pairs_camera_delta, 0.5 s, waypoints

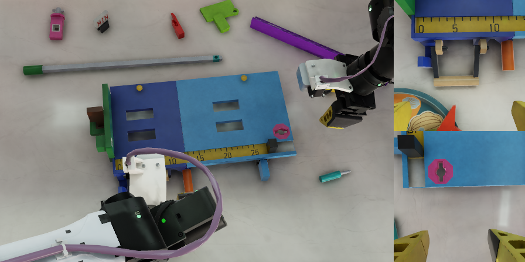R 223 -47 865, -45 41 80, -13 -91 39, 50. L -75 123 786, -9 -11 99, 99 -9 8, 87. Camera 859, 4 -41 -91

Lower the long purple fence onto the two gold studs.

R: position x=+0 y=+0 z=+0 grip=-1 | L: position x=-5 y=-3 z=-6 rotation rx=+0.6 ry=+0.1 rz=-0.4 grip=+1
